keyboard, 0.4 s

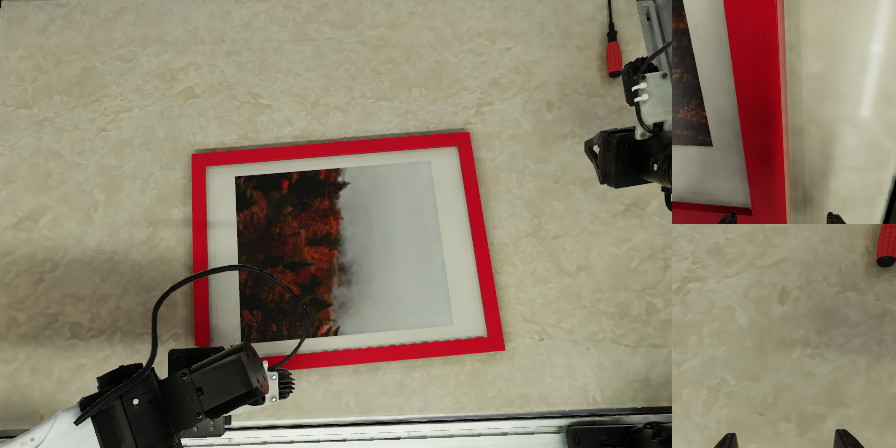R 367 637 274, -10 84 53, 99 1 17, 50. L -159 710 -30, 6 99 14, 4 14 -99, 43. Camera 758, 0 97 25, 100 0 0

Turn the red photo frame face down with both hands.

R> a1
